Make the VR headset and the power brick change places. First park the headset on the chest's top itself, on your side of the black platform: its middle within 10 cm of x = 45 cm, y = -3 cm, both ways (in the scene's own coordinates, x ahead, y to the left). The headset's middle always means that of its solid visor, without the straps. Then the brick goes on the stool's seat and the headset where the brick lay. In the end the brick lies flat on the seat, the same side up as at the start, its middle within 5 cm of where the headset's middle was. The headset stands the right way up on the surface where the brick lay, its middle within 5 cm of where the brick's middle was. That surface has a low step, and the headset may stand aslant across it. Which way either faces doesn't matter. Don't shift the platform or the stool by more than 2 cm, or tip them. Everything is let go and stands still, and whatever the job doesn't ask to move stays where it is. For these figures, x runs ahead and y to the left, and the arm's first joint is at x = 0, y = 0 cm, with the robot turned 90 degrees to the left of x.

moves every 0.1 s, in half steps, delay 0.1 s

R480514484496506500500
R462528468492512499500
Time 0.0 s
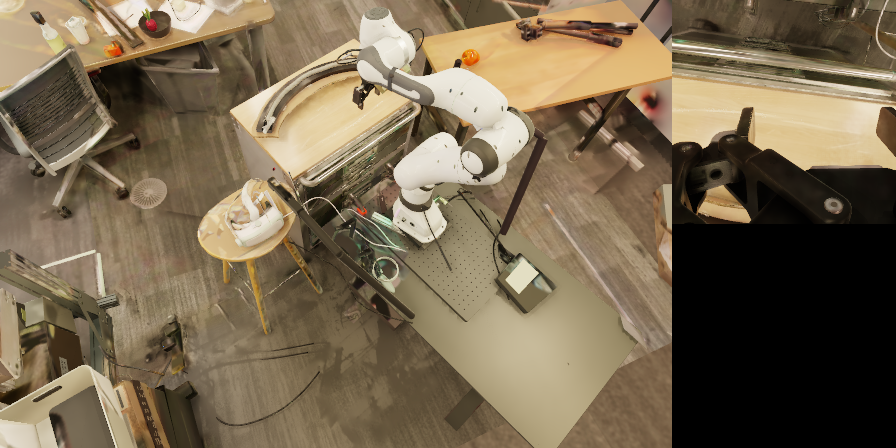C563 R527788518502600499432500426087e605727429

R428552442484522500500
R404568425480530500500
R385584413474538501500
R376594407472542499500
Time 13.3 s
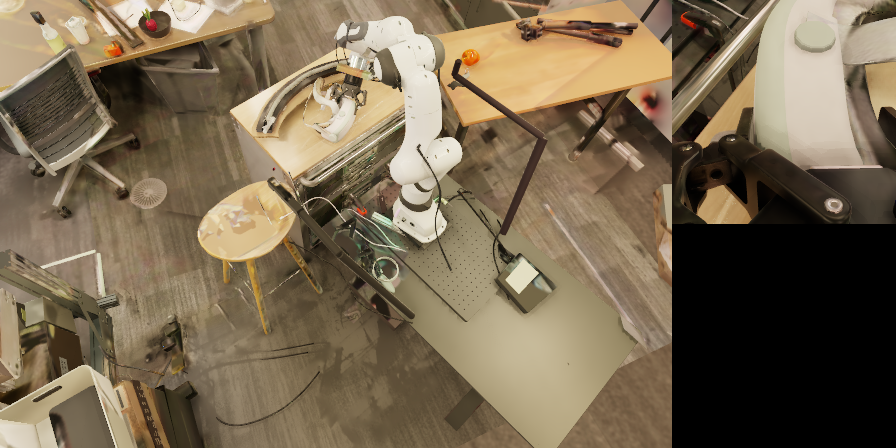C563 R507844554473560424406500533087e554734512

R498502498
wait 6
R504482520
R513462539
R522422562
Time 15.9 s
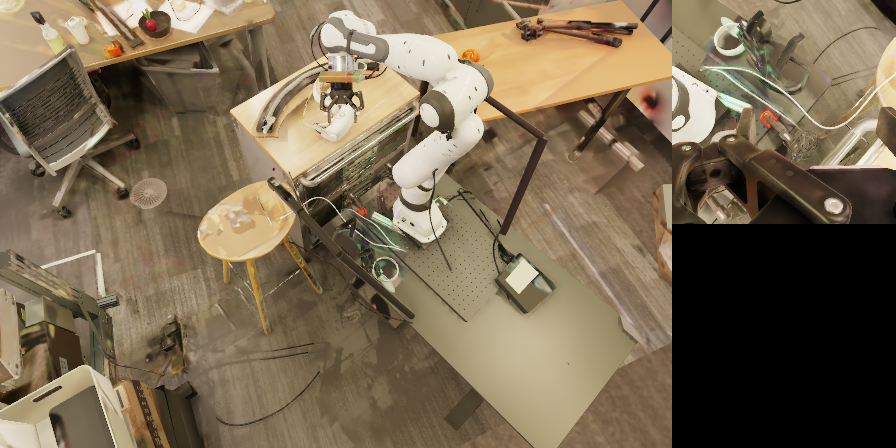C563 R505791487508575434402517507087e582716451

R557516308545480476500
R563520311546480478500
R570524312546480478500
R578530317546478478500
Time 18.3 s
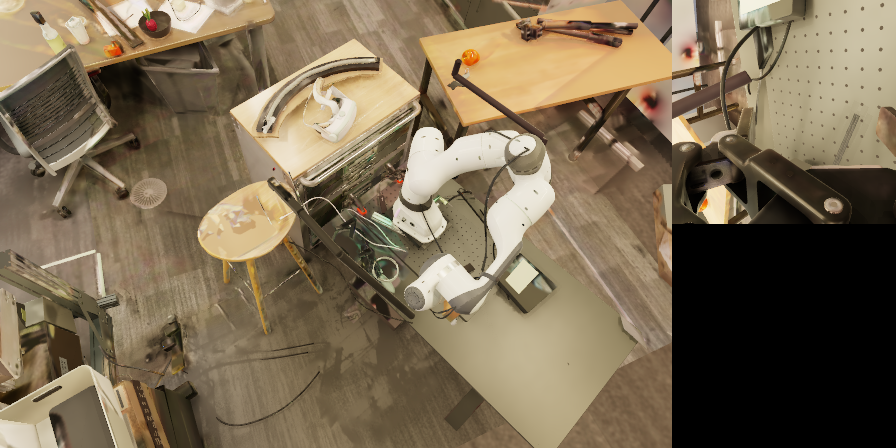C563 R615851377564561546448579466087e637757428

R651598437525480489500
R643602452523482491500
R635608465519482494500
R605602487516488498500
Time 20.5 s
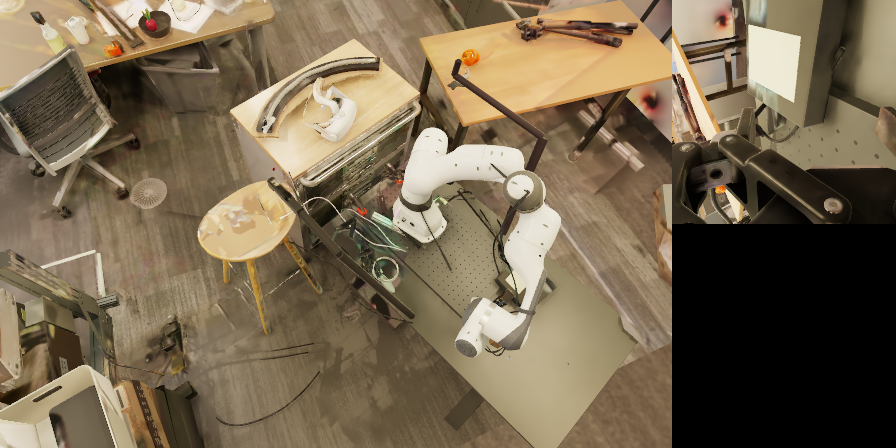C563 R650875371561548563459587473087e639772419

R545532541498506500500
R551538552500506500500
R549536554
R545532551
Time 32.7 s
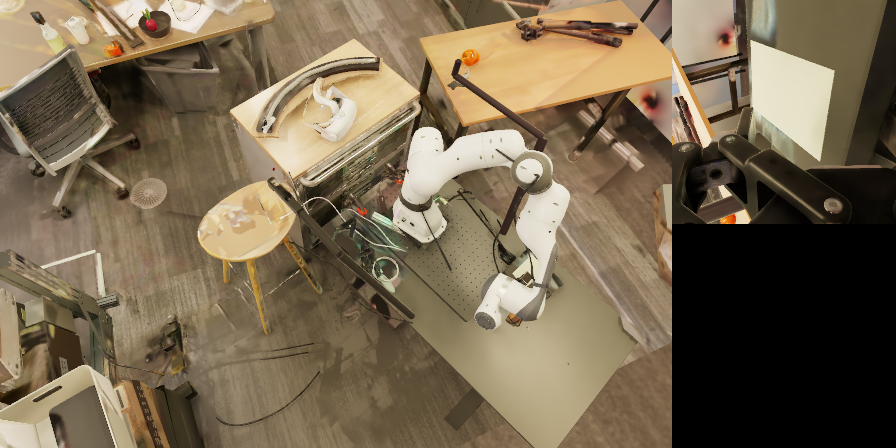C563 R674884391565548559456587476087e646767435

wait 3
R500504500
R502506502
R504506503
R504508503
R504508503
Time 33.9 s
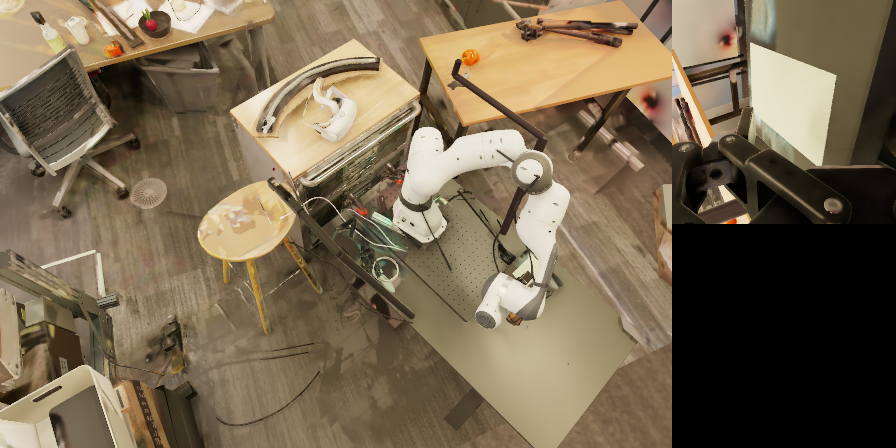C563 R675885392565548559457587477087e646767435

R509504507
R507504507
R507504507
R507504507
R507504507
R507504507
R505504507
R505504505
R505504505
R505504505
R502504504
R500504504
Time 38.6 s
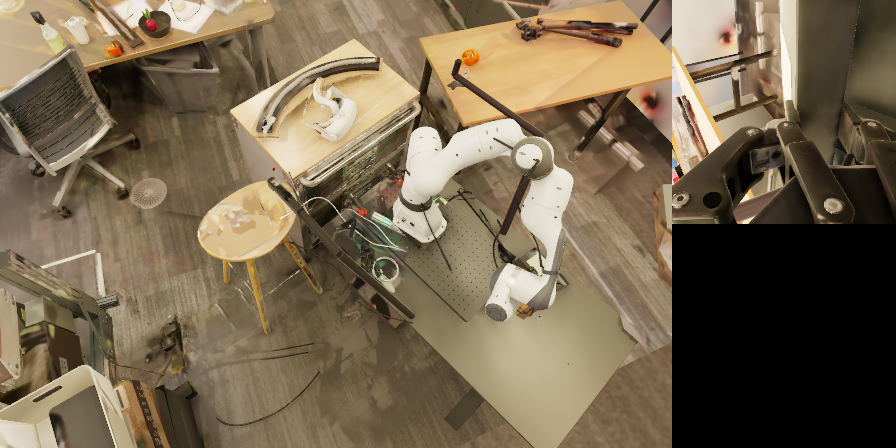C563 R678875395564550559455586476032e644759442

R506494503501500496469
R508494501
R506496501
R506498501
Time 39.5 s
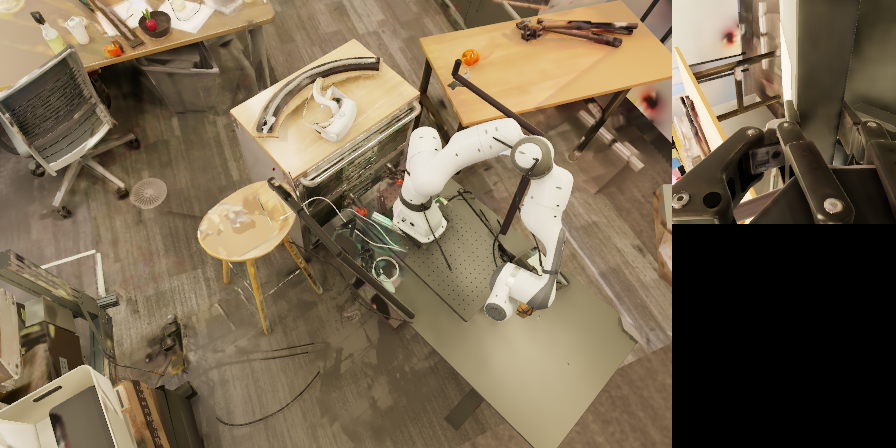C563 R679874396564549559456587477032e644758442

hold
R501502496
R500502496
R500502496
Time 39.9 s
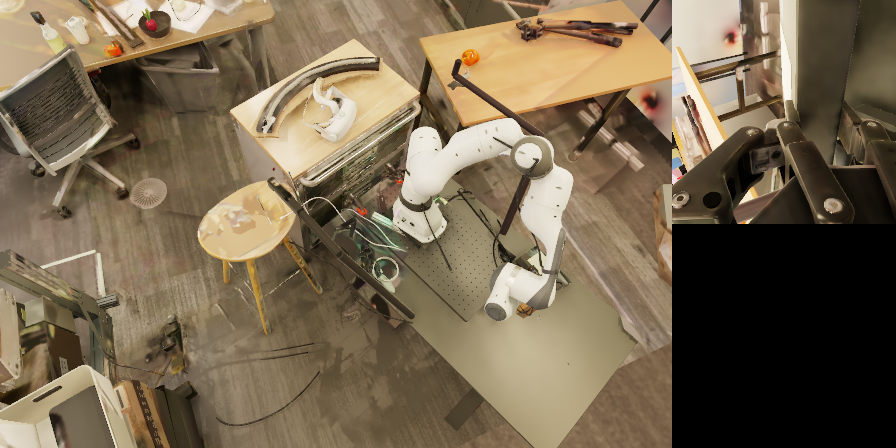C563 R679874396564548559456587477032e644758442

R500502496
hold
hold
hold
hold
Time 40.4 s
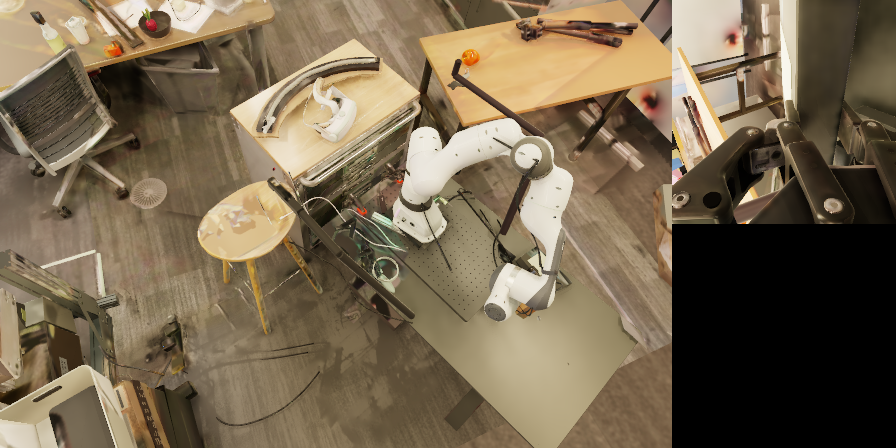C563 R679874395565548559457587477032e644758442

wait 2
R498494500
R498486500
R496472499
R494458497
R487446494
R481438492
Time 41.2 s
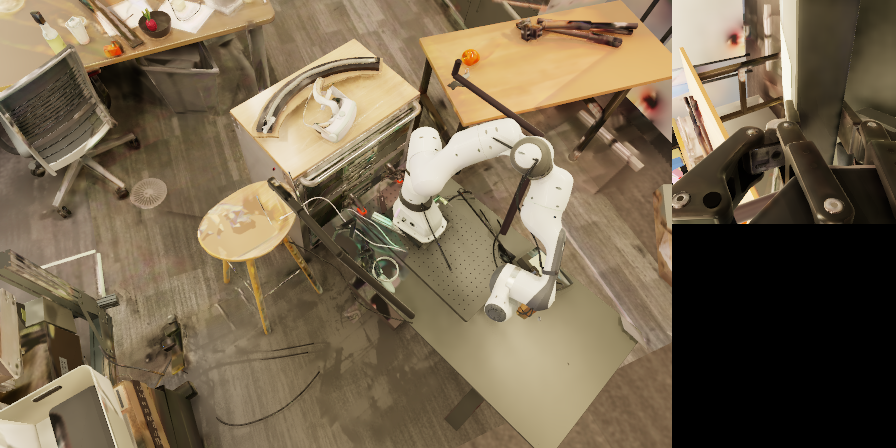C563 R679871394565548559458587476032e643757441

R479440495
R477446495
R480460502
R485472508
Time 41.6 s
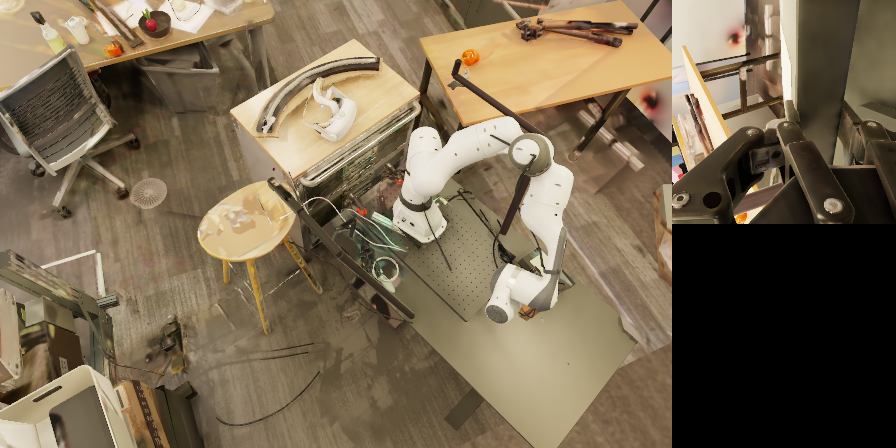C563 R677865391565548559458587475032e642755441

R490480513
R492484515
R492486513
R492486513
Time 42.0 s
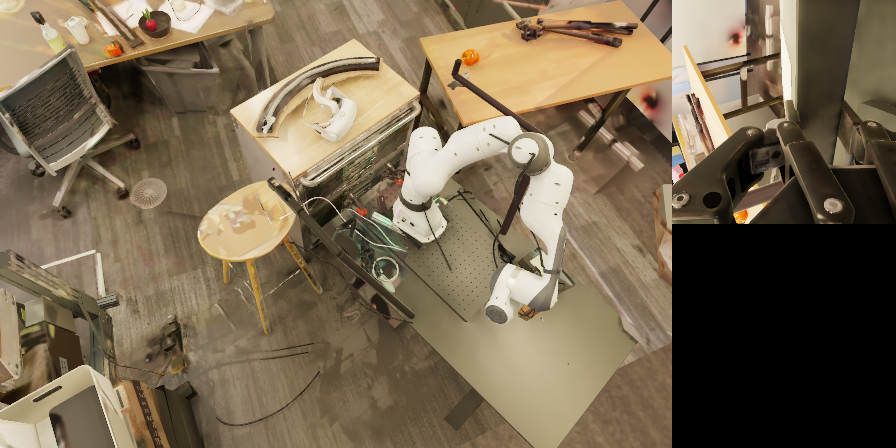C563 R677864391565548559458587475032e641754442

R493486511
R497488506
R499492504
hold
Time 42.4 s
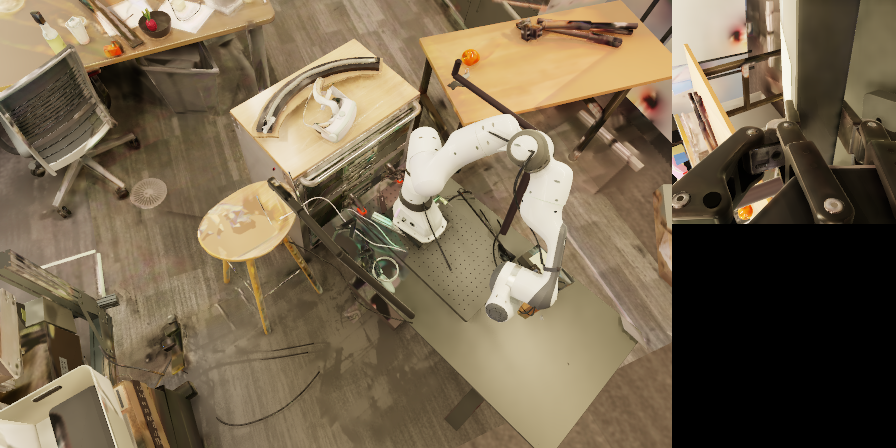C563 R676862393565548560457587477032e641752442

R500504498
R500508496
R499508494
R501506496
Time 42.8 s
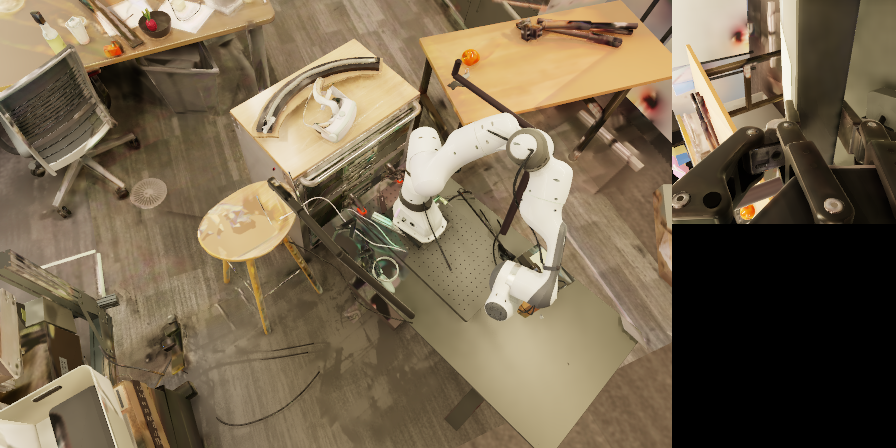C563 R676862393565548559457587477032e640751443

R502506498
R502504498
R502504498
hold
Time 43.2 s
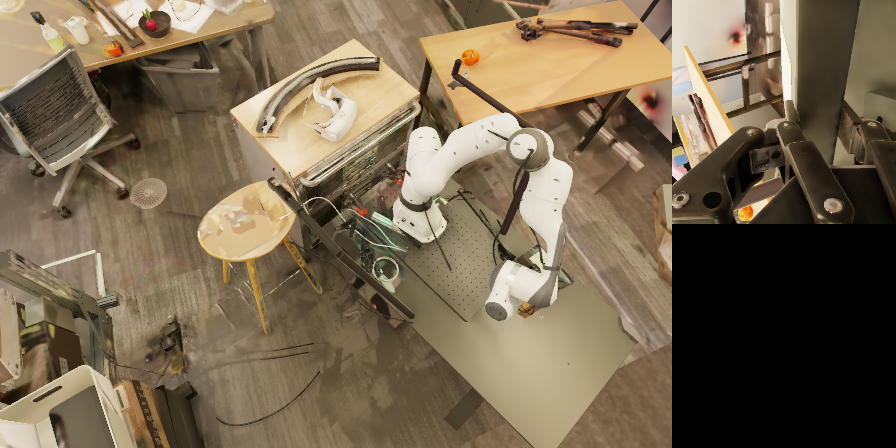C563 R676862393565548559456587477032e640751443

hold
R487480494498500502490
R470458488498502502490
R430430484497510508490
R397406482497520512490
R360396489496530517490
R338394496496536519490
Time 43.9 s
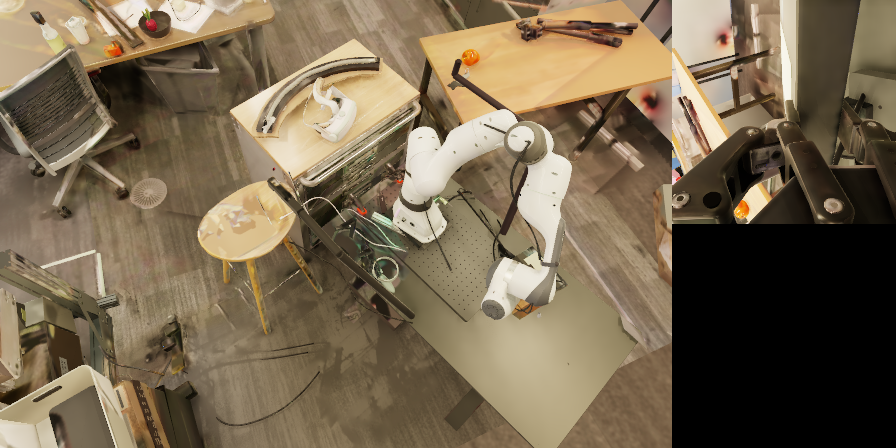C563 R663854388562556554448582476032e636745447

R325404505495542521490
R322416512495544523490
R322430514495544525490
R322438512495542527490
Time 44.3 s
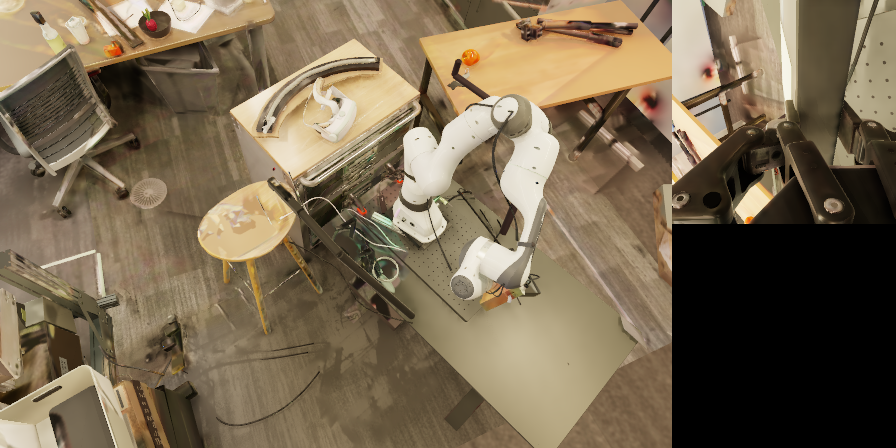C563 R635840387564566539433573486032e629735456

R320442510493540529490
R315442507490538531490
R316436509488536532490
R316430515488534530490
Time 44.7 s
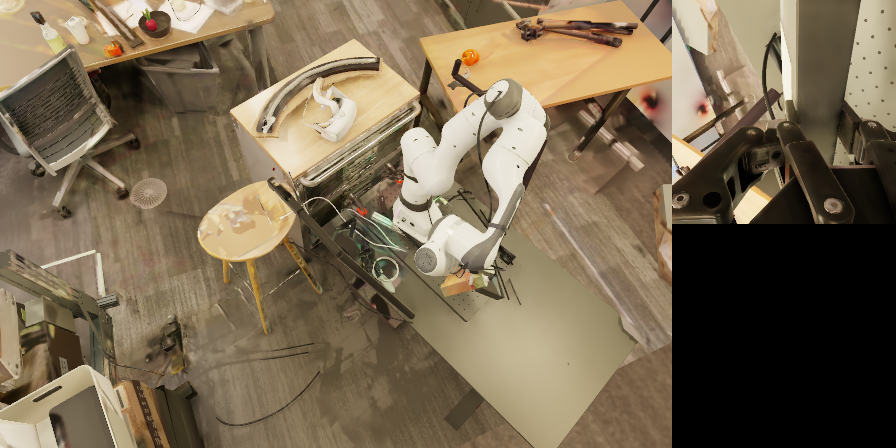C563 R607832388562575525423564499032e627733460

R319422522487532528490
R320414528487528524490
R325406538486524520490
R328400543486520516490
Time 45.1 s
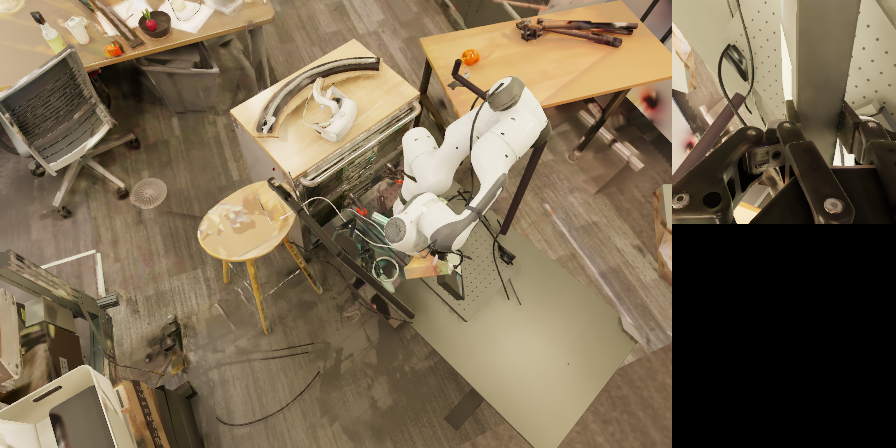C563 R579822392555583512416554510032e628734459

R335392551487514510490
R339384554487510508490
R346378561486504502490
R351374567486502498490
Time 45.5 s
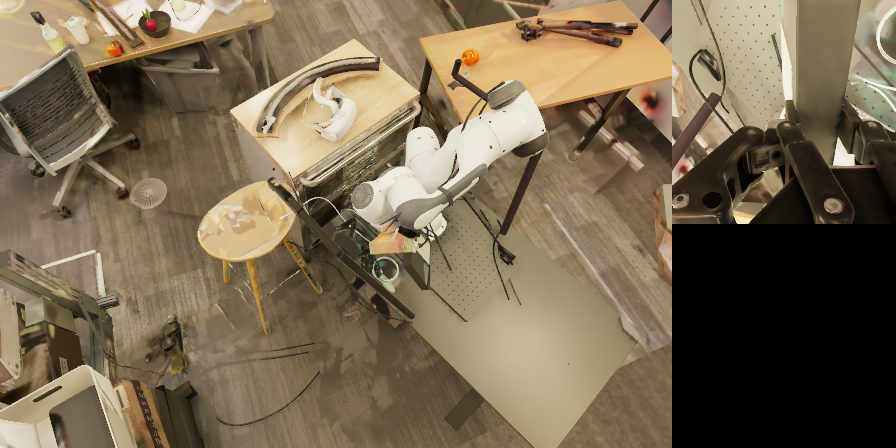C563 R554810401550586503414549514032e623731452

R354376578487502494490
R356380588487504490490
R362394606489510489490
R365406617488514487490
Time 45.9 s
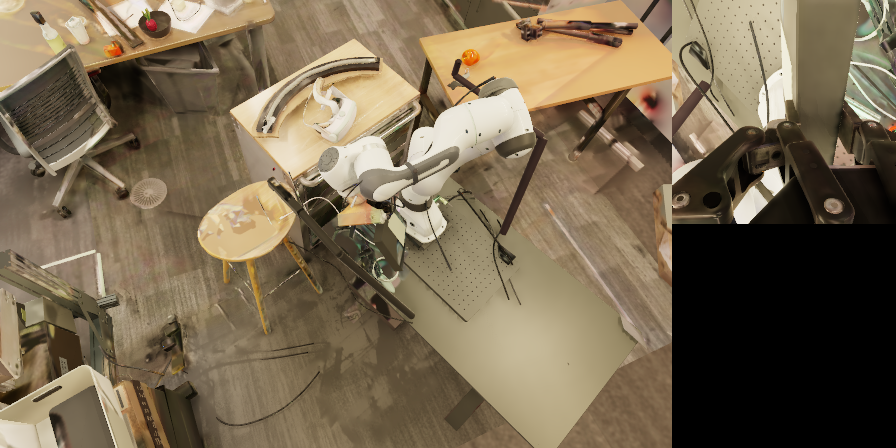C563 R532796415552585497416552516032e610724448

R378430636490524487490
R387446649493530489490
R407470661497538488490
R422486667499542488490
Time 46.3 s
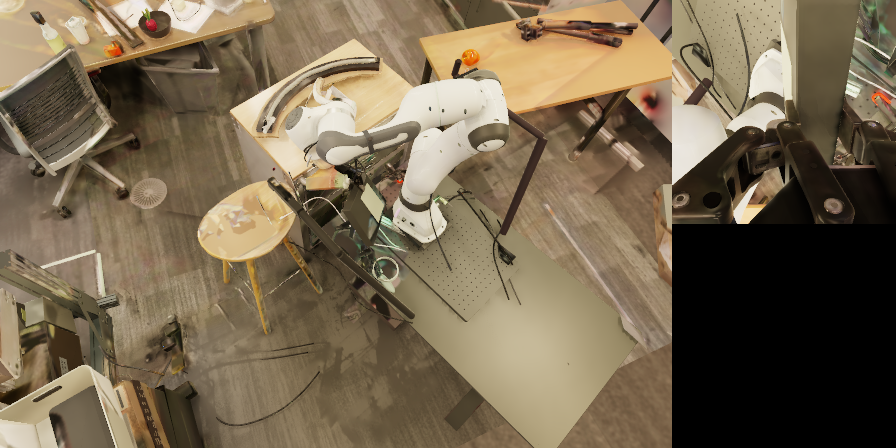C563 R514791438555583486423556529032e593717449

R436508669501546490490
R442524668501550492490
R431542662501556494490
R422552655503560492490
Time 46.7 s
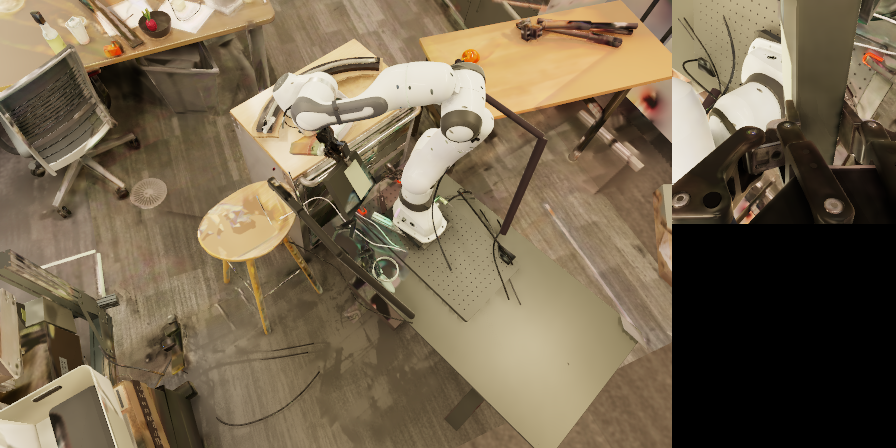C563 R505798465554579472437560548032e578715455

R395564628499562490490
R372574606497562488490
R344580558491556489490
R323582518485552492490
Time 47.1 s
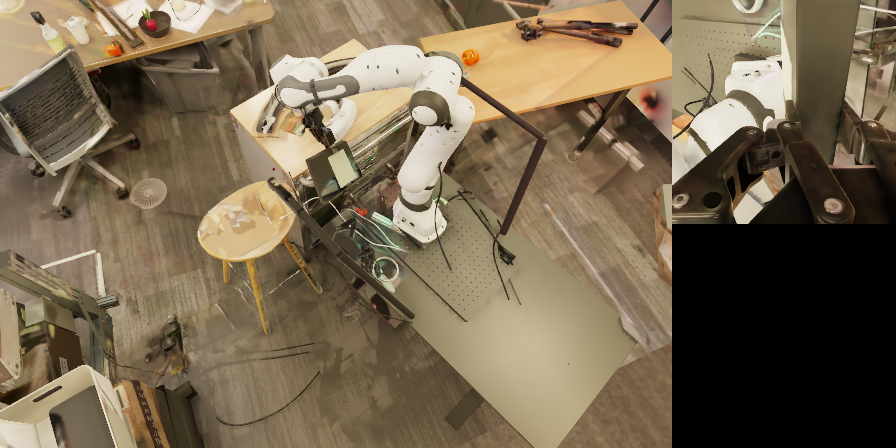C563 R492812483547576456459563566032e561716467

R311576471479544495490
R310568445477538495490
R310562429477528497490
R311558421480520498490
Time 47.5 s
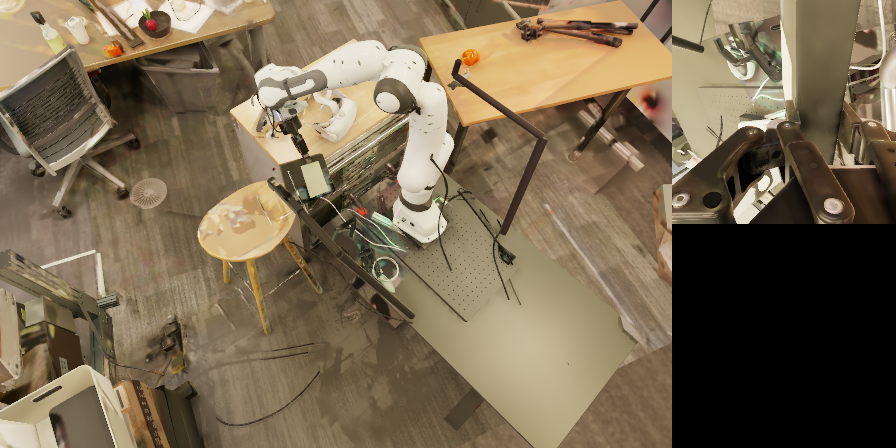C563 R468829479540569440476571566032e540725481

R311558421482512500490
R309558423482506502490
R316556430484496504490
R321554435486490504490
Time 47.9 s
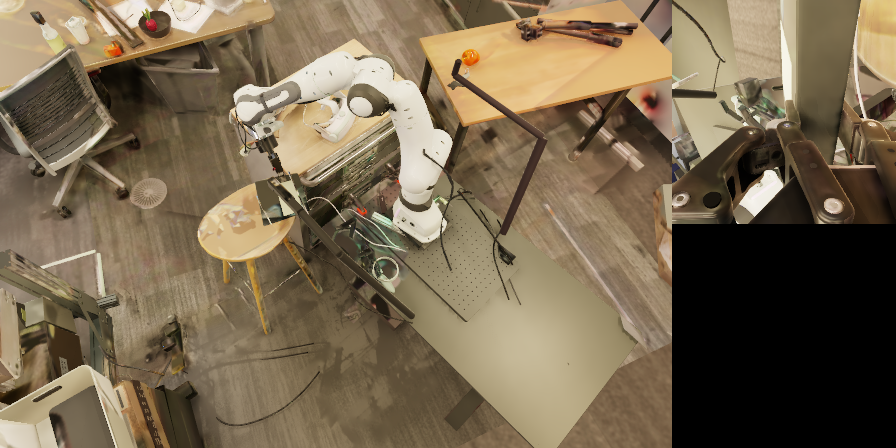C563 R445843468539564434480576562032e521741488

R345540449491486505490
R368526460493482505490
R411498479494484503490
R442474491496490502490
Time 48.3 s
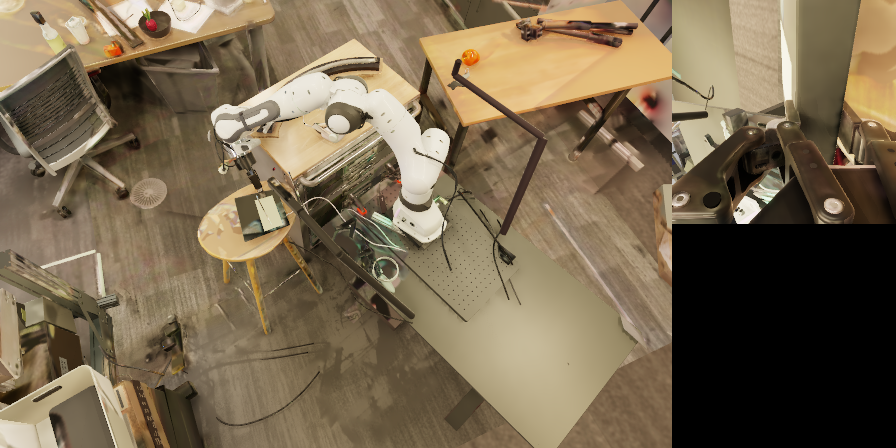C563 R427856460542563435476577559032e506759488

R464456500496494502490
R478446503497496504490
R484442502
R490444497
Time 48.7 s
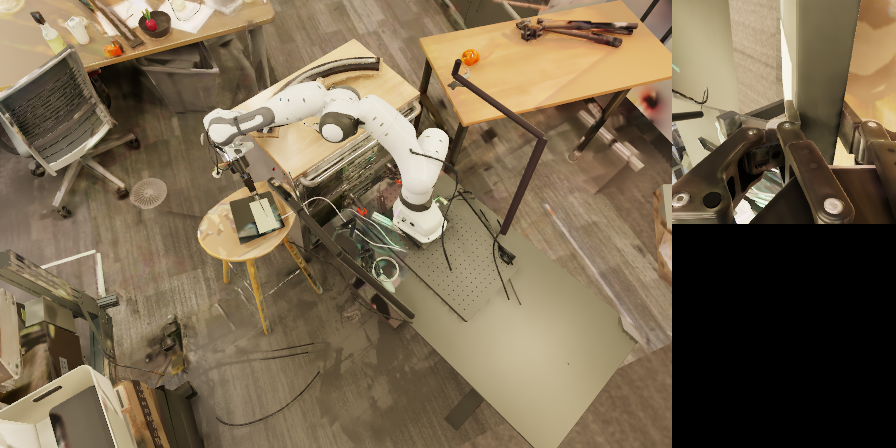C563 R423856461543562435475578558032e503767488

R491452495
R497468494
R503482496
R506494499
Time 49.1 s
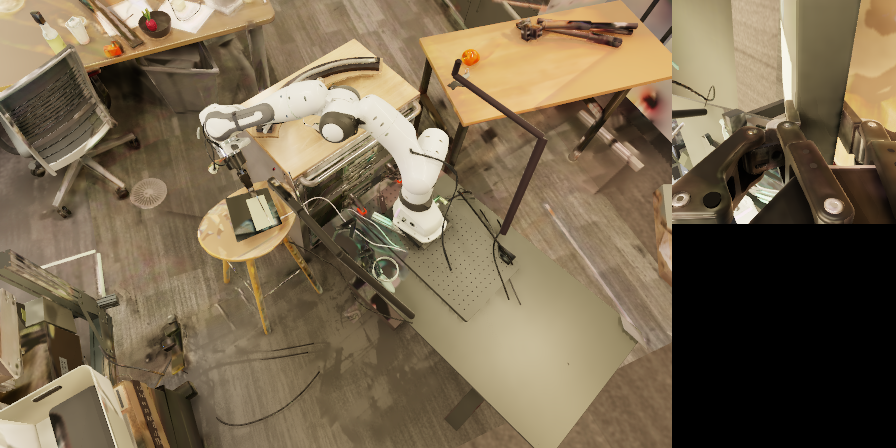C563 R421850461543563435472578557032e503766488

R506500499
R506504499
R506504499
R506502499
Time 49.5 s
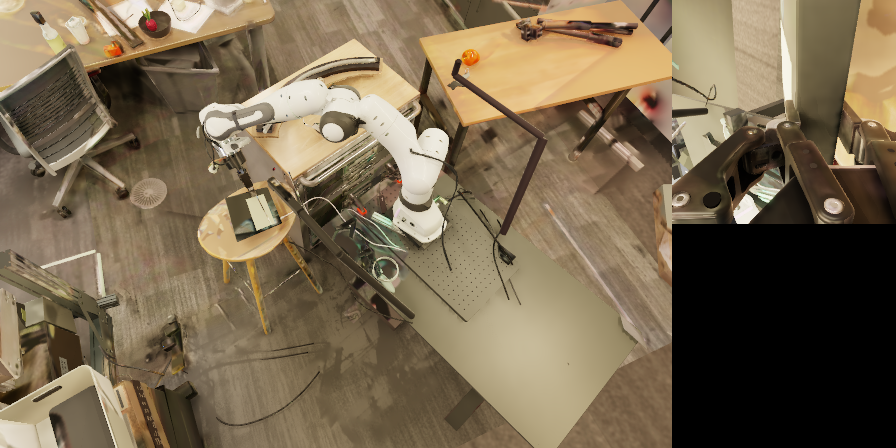C563 R422850461543562435473578556032e503766488

hold
hold
hold
R496500499
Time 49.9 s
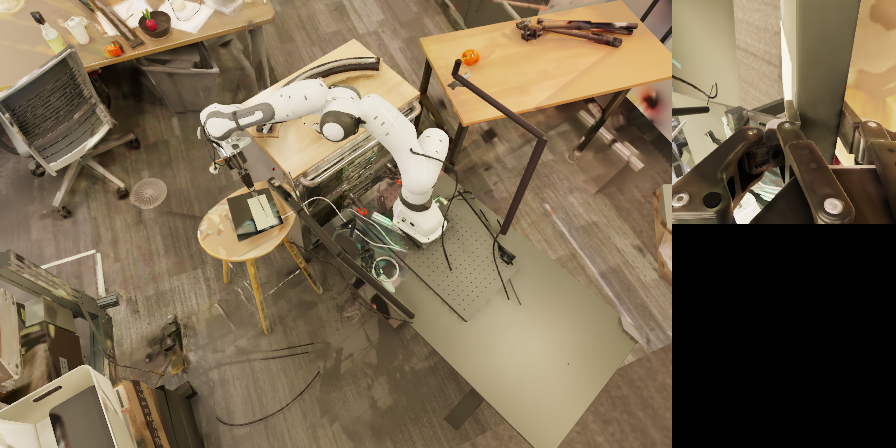C563 R423850461544562435473578556032e503765488

R496502499
R494504499
R496504499
R496502499
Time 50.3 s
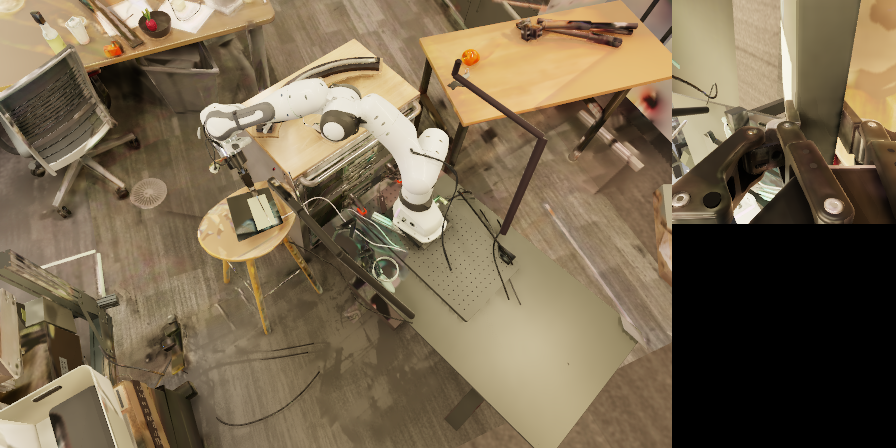C563 R423850461543562435473578557032e503765488

hold
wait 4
R500516496
R501532492
R503544490
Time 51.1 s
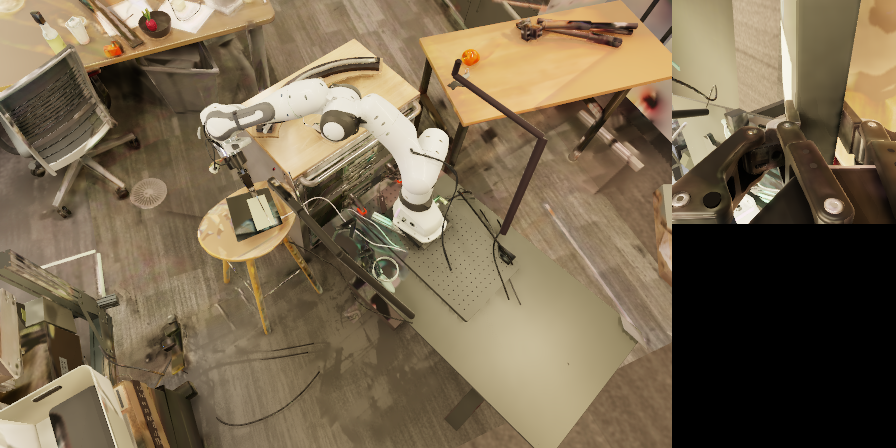C563 R422851460543563435473578557032e503765488

R503554488
R501554490
R499554492
R501538490
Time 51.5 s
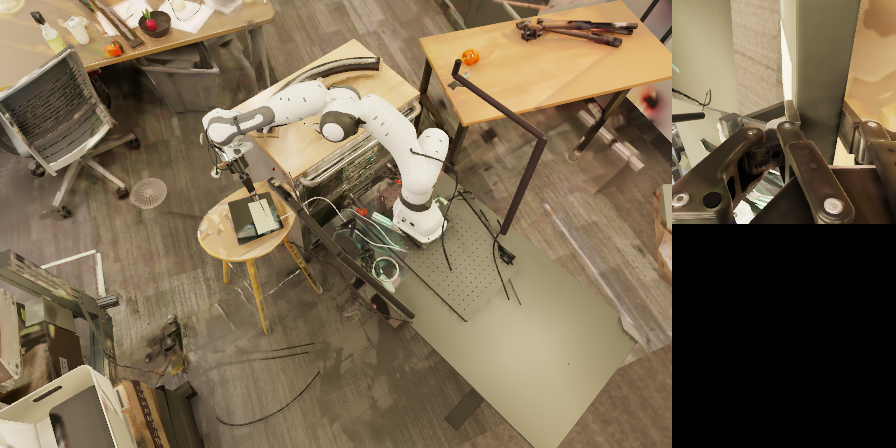C563 R423857459542562434474578557032e503766488

R503524488
R503520488500498500514
R503518490
R503532492500498500508
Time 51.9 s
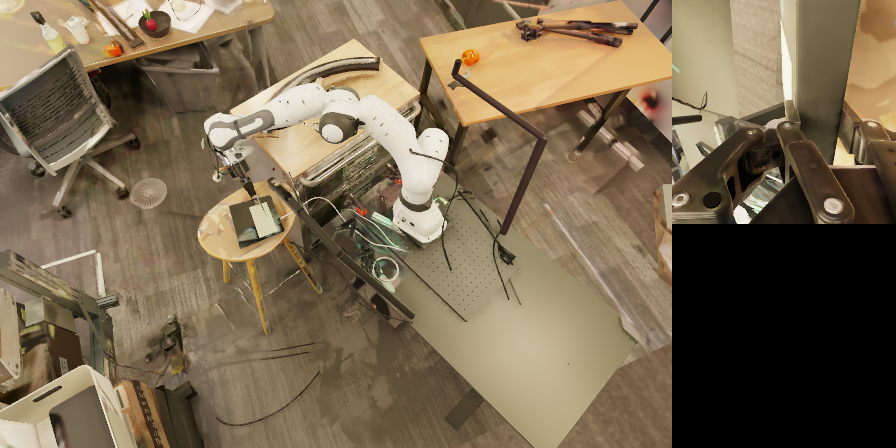C563 R423859457542562434474578556038e502767487

R505550493
R505570493
R505584491
R503590492504498500507
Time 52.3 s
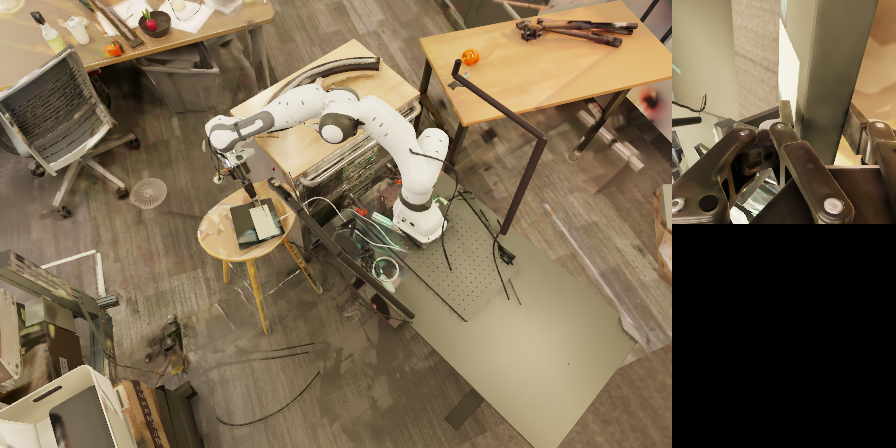C563 R424864456542561433474579556039e502768487

R503590494504498500507
R501578496504496500506
R500566498
R498548498
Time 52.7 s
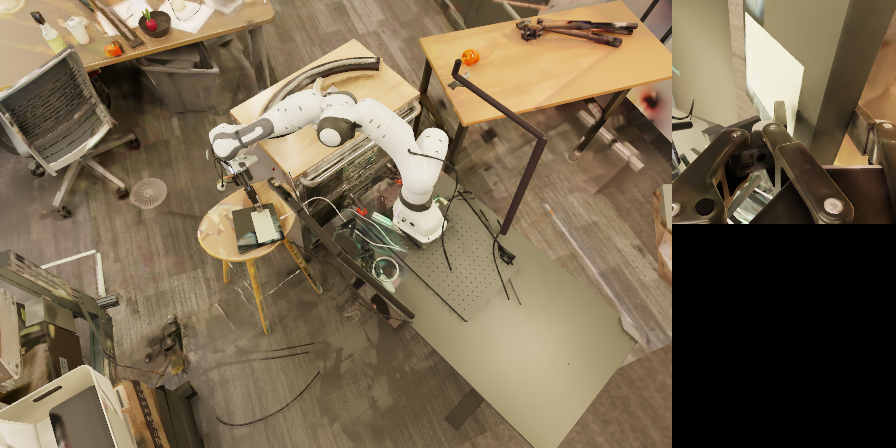C563 R425873455542561433475579556048e500772487

R494536501
R492528503
R492524503
R493524505
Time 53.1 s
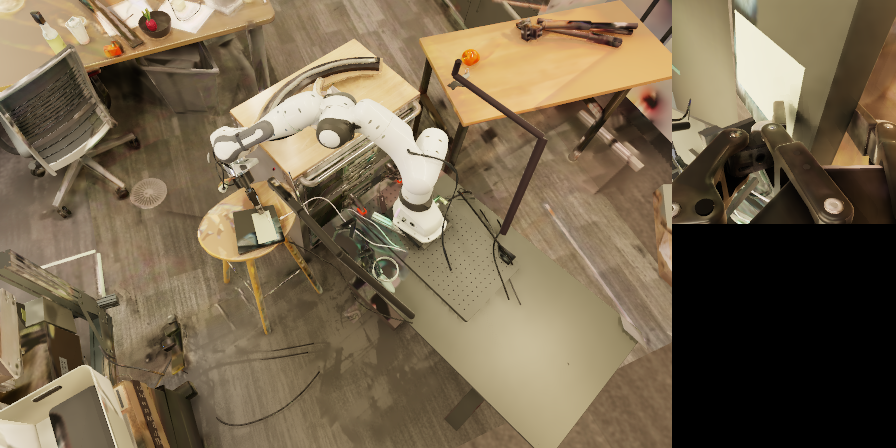C563 R425874454543561433475579556048e500773487

R493524505
R494524503
R496518502
R499512504
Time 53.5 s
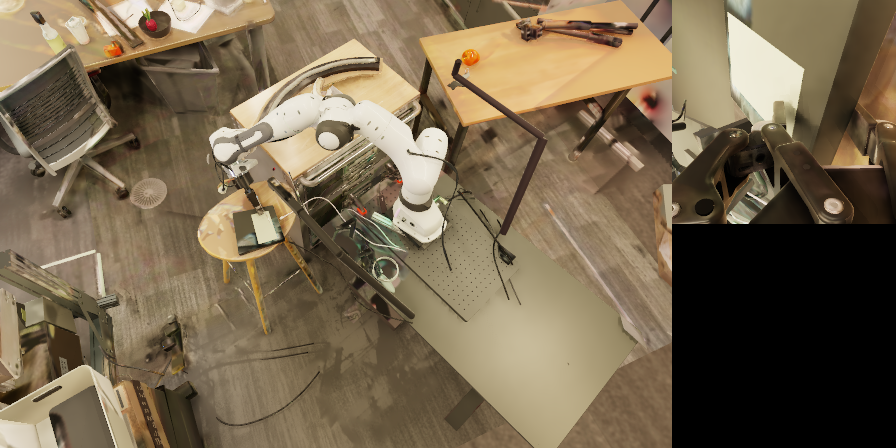C563 R424876454543562434474578556048e499775486

R496504513
R495498521
R490492533
R487486542
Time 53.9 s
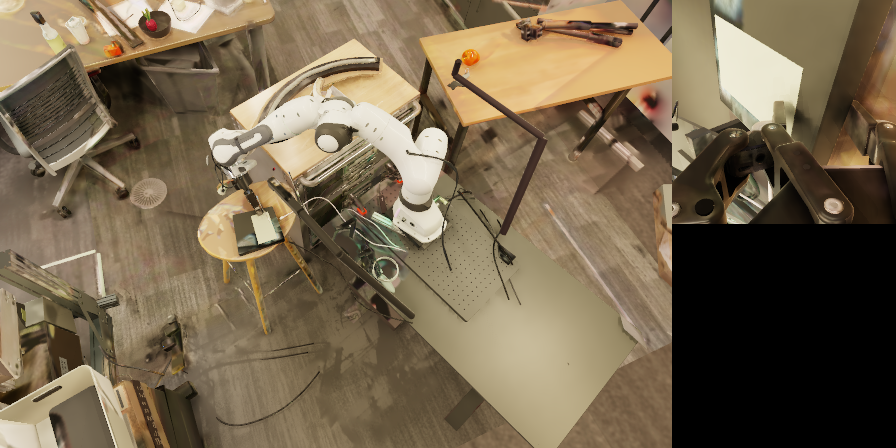C563 R423878457542564435472577558048e498778486

R492486533
R497490523
R504498514
R509502507
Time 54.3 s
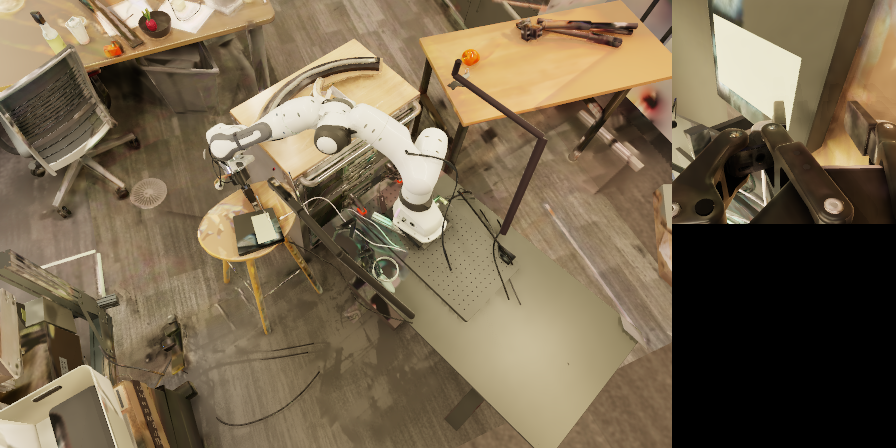C563 R420876460542564435472577557048e498780486

R511502507
R511500505
R509498505
R506498503
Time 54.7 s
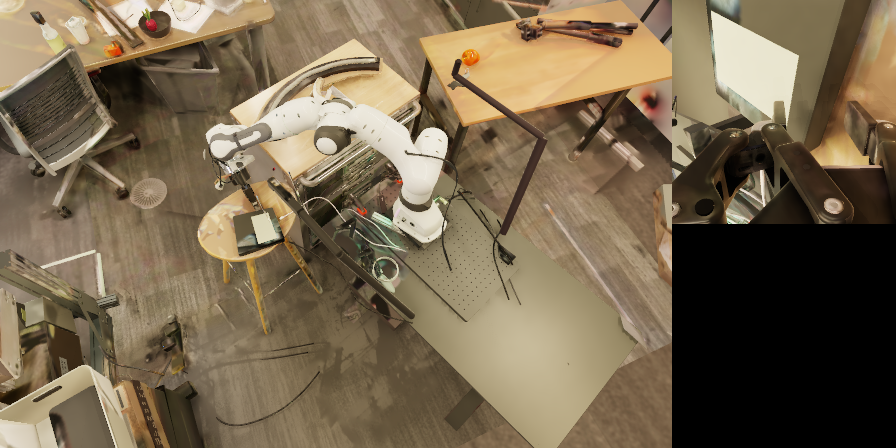C563 R421877460543563435472577557048e498781487

R504496503
R502498500
hold
R500498496
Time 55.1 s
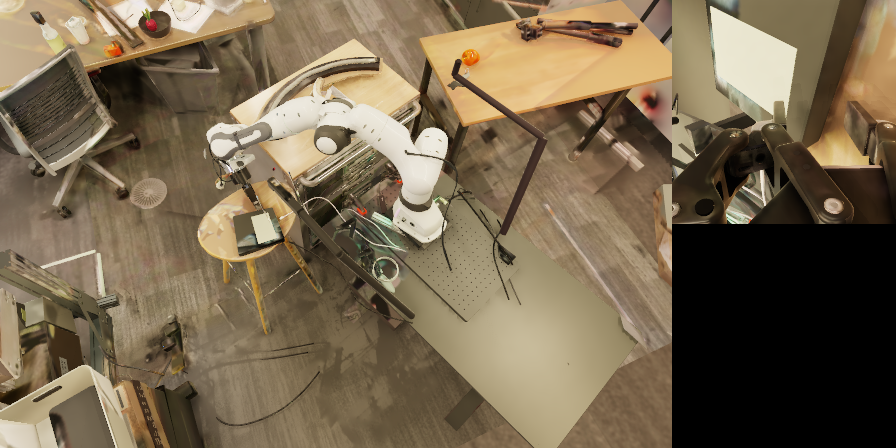C563 R422877461543563435473578557048e498781487

R500498496
hold
hold
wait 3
R496474513498500502519
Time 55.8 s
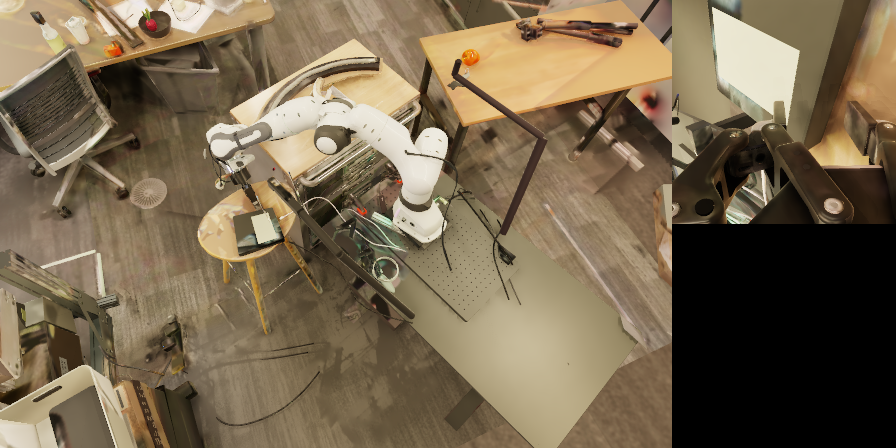C563 R422876461544562435473578557048e498781487

R491450525499500504519
R498408549498494514531
R506372566497490525521
R530342581494482537517
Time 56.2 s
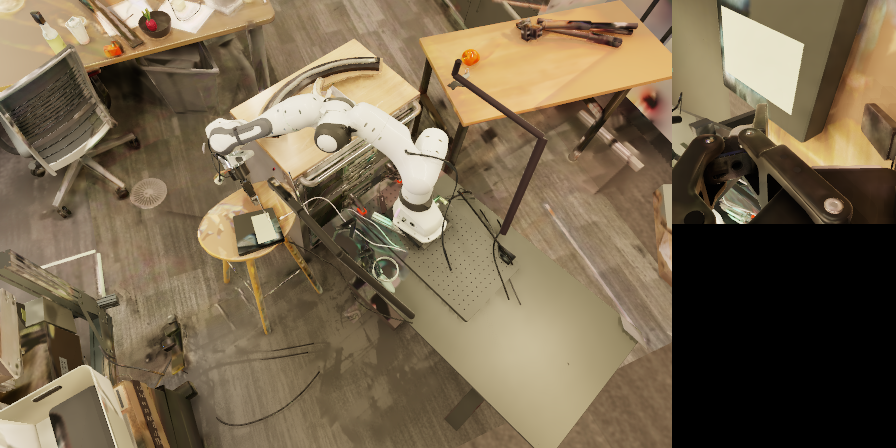C563 R420869466541564435469577556080e501776489

R555324586491476545508
R582324591490474550505
R600332590490472554500
R614350595491476556500
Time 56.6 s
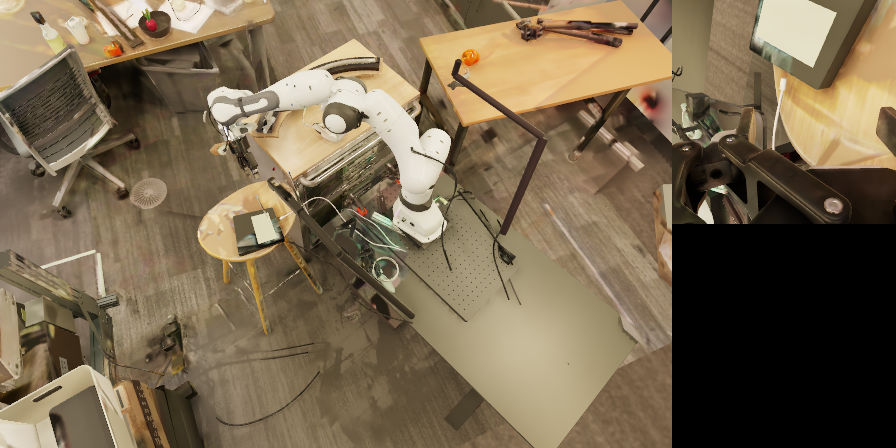C563 R424843480533569435446570547087e511757493

R621366598491478556500
R625384601491484556500
R626396605488488554500
R627410611488492552500
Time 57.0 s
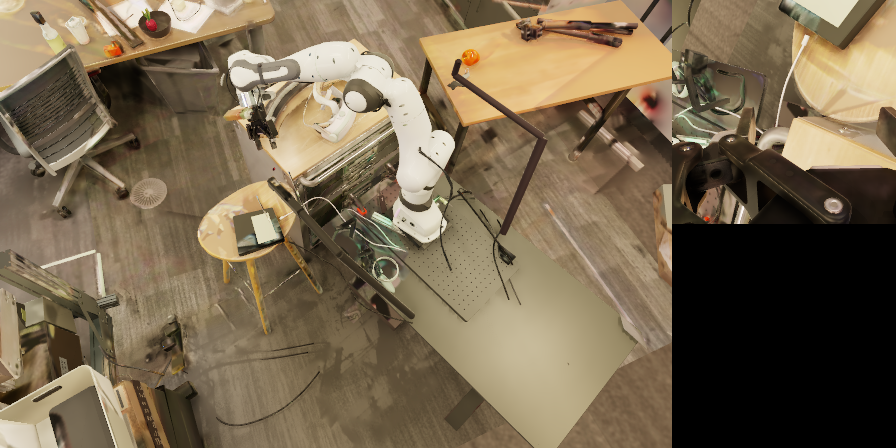C563 R440823498523572435426556537087e528738495

R627420615488494552500
R630432619488496550500
R630438621488496548500
R630450623489498544500
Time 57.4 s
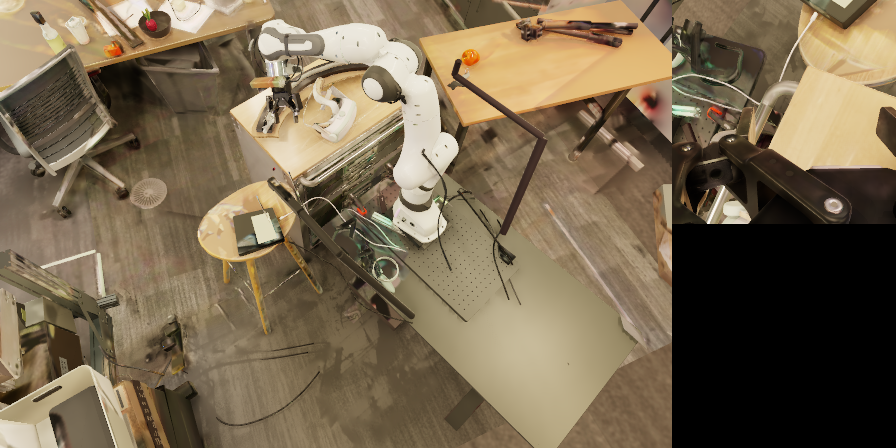C563 R459812519508573432414540532087e543728496

R628458623489500544500
R626474624491500541500
R624486624491502541500
R624502624492502537500
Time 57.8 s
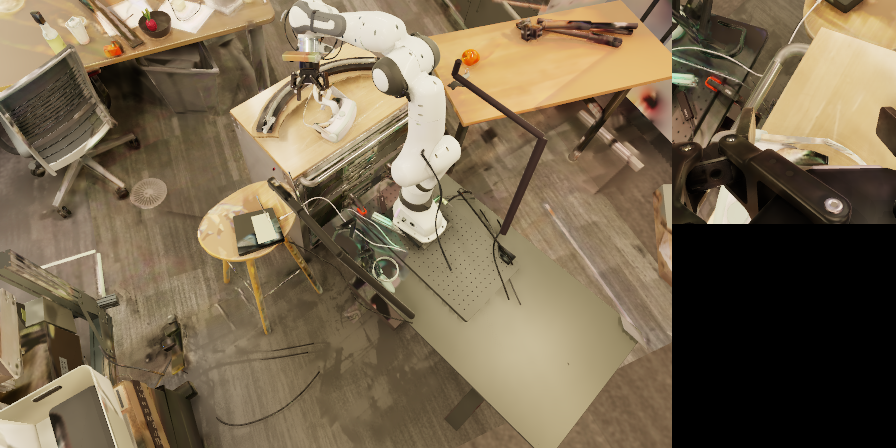C563 R479808540496570429408525530087e552726499

R620512626492504537500
R617530629494504535500
R611544633494504533500
R599570617494504531500
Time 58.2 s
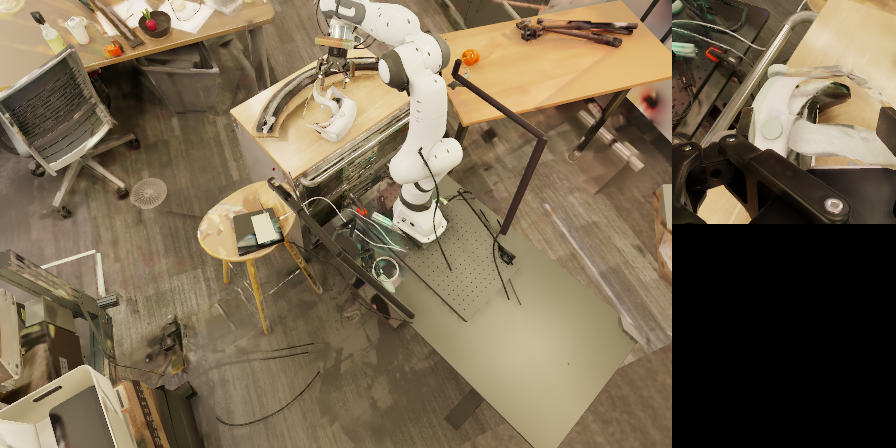C563 R500812559484567428406512532087e557729505

R585592600495504529500
R550598558497502523500
R517596524498500518500
R491564509501500512500
